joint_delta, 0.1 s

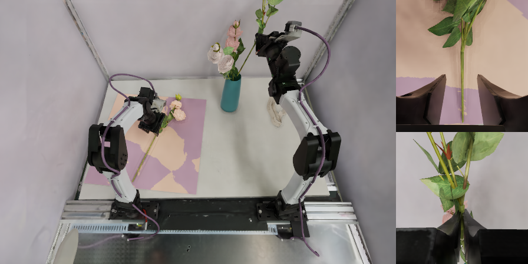R joints 9 100 93 24 -3 22, 549 -192 446, 94 21 28, 30 -89 -34, 4. L joints -8 104 77 -48 3 12, 352 257 75, 24 -9 -97, -34 -94 0, 46. Camera -180 22 962, 51 2 -86, 1 -100 -2

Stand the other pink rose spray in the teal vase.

R516539524484505498496 L500518469542500500501
